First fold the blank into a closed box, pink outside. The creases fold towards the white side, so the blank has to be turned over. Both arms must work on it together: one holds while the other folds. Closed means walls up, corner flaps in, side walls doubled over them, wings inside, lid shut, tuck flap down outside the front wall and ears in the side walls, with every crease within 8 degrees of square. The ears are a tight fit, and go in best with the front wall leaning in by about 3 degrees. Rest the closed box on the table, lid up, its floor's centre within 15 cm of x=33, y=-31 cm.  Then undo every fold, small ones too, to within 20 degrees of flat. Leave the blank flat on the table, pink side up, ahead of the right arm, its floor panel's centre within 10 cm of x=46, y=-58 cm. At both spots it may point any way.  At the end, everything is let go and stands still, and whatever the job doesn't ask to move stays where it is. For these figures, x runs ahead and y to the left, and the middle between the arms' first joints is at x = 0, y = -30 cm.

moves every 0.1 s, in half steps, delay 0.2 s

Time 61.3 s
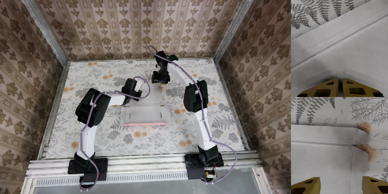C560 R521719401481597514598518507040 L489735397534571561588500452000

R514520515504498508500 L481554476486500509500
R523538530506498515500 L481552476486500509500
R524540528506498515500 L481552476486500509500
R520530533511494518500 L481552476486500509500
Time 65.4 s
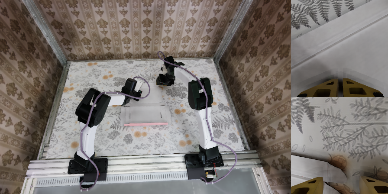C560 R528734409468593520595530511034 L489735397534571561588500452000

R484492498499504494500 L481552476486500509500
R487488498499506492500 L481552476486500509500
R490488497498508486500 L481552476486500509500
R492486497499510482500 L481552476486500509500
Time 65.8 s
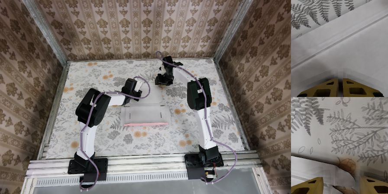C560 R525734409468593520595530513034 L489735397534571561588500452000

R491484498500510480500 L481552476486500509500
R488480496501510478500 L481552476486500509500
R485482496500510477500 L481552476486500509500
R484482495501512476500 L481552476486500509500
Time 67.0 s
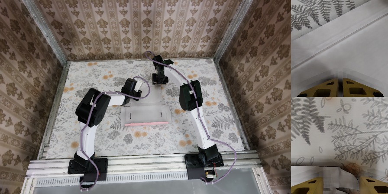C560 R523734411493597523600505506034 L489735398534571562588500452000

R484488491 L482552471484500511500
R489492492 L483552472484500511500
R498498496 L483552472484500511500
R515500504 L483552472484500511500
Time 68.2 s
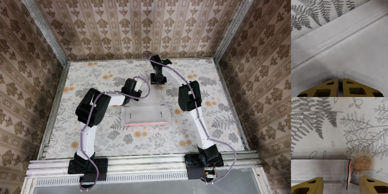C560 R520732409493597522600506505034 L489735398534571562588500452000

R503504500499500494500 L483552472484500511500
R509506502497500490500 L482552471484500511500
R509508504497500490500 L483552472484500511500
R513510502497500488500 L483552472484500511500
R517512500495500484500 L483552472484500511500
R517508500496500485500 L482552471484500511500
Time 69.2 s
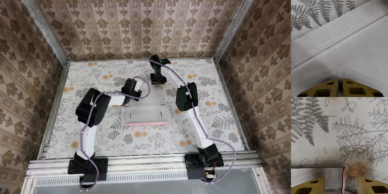C560 R522734410499598519600500504027 L489735398534571562588500452000

R504498501 L483552472484500511500
R504502498 L483552472484500511500
R504502498500498497495 L483552472484500511500
R501502498500498497495 L483552472484500511500
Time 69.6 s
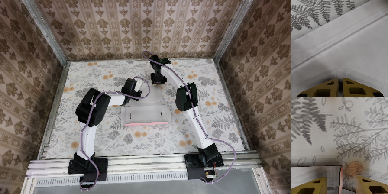C560 R523734410501598519600498504027 L489735398534571562588500452000

L483552472484500511500
L483552472484500511500
L483552472484500511500
L483552472484500511500
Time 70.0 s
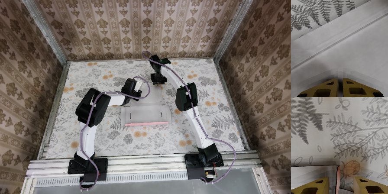C560 R523734410502598519600497504022 L489735398534571562588500452000

L483552472484500511500
L483552472484500511500
L483552472484500511500
L483552472484500511500
L483552472484500511500
L483552472484500511500
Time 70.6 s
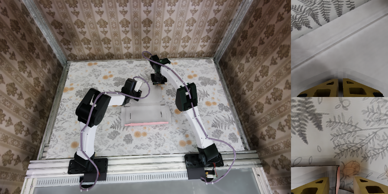C560 R523734410502598519600497505022 L489735398534571562588500452000

L483552472484500511500
L483552472484500511500
R500500500500500500478 L482552471484500511500
R500500500500500500478 L483552472484500511500
R500500500500500500493 L483552472484500511500
L482552471484500511500
L482552471484500511500
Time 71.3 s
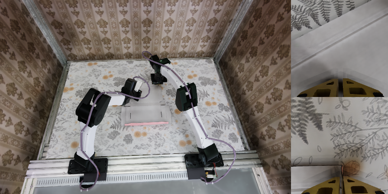C560 R523734410502598519600497505001 L489735398534571562588500452000

L482552471484500511500
L482552471484500511500
L482552471484500511500
L482552471484500511500
L482552471484500511500
L482552471484500511500
L482552471484500511500
L482552471484500511500
L482552471484500511500
L482552471484500511500
L482552471484500511500
L482552471484500511500
L482552471484500511500
L482552471484500511500
L482552471484500511500
L482552471484500511500
L482552471484500511500
L482552471484500511500
L482552471484500511500
R500500500500500500516 L482552471484500511500
R500500500500500500516 L482552471484500511500
R500500500500500500512 L482552471484500511500
L482552471484500511500
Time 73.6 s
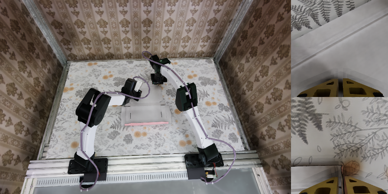C560 R523734410502598519600497505015 L489735398534571562588500452000

L482552471484500511500
L482552471484500511500
L482552471484500511500
L482552471484500511500
L482552471484500511500
L482552471484500511500
L482552471484500511500
L482552471484500511500
L482552471484500511500
L482552471484500511500
L482552471484500511500
L482552471484500511500
L482552471484500511500
L482552471484500511500
L482552471484500511500
L482552471484500511500
R500486500500500503500 L482552471484500511500
R500472500499500504500 L482552471484500511500
R500460500500500507500 L482552471484500511500
R501448498500498510500 L482552471484500511500
R512462471491496518500 L482552471484500511500
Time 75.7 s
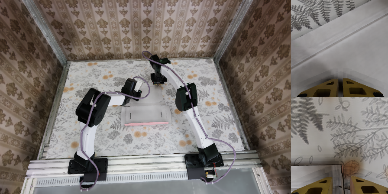C560 R523731411501598521600498505015 L489735398534571562588500452000

R520468450482494527500 L482552471484500511500
R523456440482494537500 L482552471484500511500
R512428461495494546500 L482552471484500511500
R500432477500494540500 L482552471484500511500
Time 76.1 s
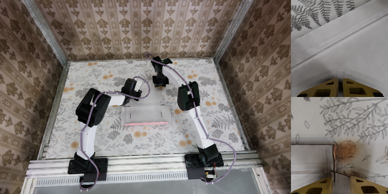C560 R527734403496600507600504505015 L489735398534571562588500452000

R487452498508494539509 L482552471484500511500
R480472510511492538509 L482552471484500511500
R484484505511492536505 L482552471484500511500
R488472513511494531500 L482552471484500511500
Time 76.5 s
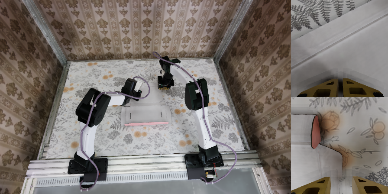C560 R529732398483599503598517504022 L489735398534571562588500452000

R487462518513496522508 L482552471484500511500
R487462518514496515508 L482552471484500511500
R490464513512496511500 L482552471484500511500
R493466512511496508500 L482552471484500511500
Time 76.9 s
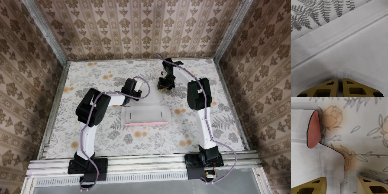C560 R529734398473596502596527505029 L489735398534571562588500452000

R494466508508498509500 L482552471484500511500
R495466506508498509500 L482552471484500511500
R496474505508500506500 L482552471484500511500
R496486505506500505500 L482552471484500511500
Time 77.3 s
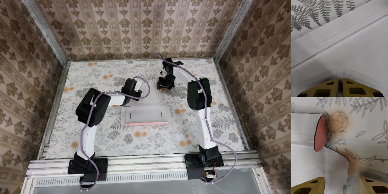C560 R528734399471596503596529506031 L489735398534571562588500452000

R496500505 L482552471484500511500
R496514502 L482552471484500511500
R497520500 L482552471484500511500
R497524500 L482552471484500511500
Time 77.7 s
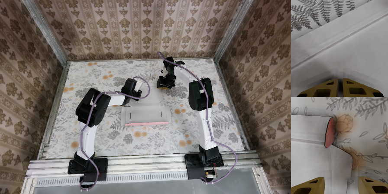C560 R528731399469595507595531508031 L489735398534571562588500452000

R498522499 L482552471484500511500
R498518499 L482552471484500511500
R498516496 L482552471484500511500
R498516496 L482552471484500511500
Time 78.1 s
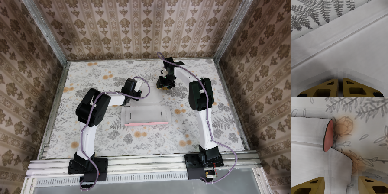C560 R528732400468595507595531508031 L489735398534571562588500452000

R498516496 L482552471484500511500
R498516496 L482552471484500511500
R498516496 L482552471484500511500
R498514496 L482552471484500511500
R498514496 L482552471484500511500
R500514497 L482552471484500511500
R500514497 L482552471484500511500
R500514497 L482552471484500511500
R500512497 L482552471484500511500
R500510497 L482552471484500511500
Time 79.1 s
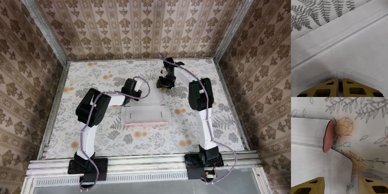C560 R528733400468595507595531508031 L489735398534571562588500452000

R500504500 L482552471484500511500
L482552471484500511500
L482552471484500511500
R493500500 L482552471484500511500
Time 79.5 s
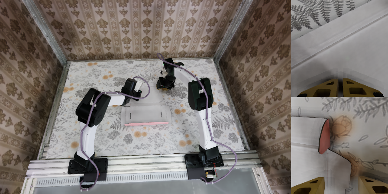C560 R528734399468595506595531507031 L489735398534571562588500452000

R486500499 L482552471484500511500
R483500500 L482552471484500511500
R477500500 L482552471484500511500
R477496500500500497500 L482552471484500511500
R480492500 L482552471484500511500
R486488499500502493500 L482552471484500511500
R491484498499502492500 L482552471483500510500
R488480499501502486500 L482552471483500510500
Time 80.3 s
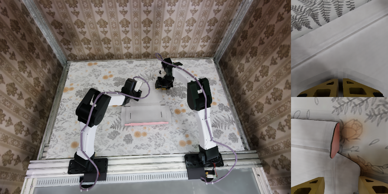C560 R525734400468595507595531508032 L489735398534571562588500452000

R486480499502502481500 L482552471484500511500
R482480497503504480500 L482552471484500511500
R481482496501504478500 L482552471484500511500
R478484496501504478500 L482552471483500510500
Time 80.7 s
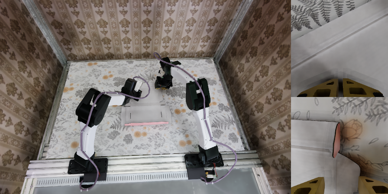C560 R525733400476597507597524507032 L489735398534571562588500452000

R476488495502502477500 L482552471484500511500
R482492491502504474500 L482552471483500510500
R498496489499506469500 L482552471483500510500
R513496492499508474500 L482552471484500511500
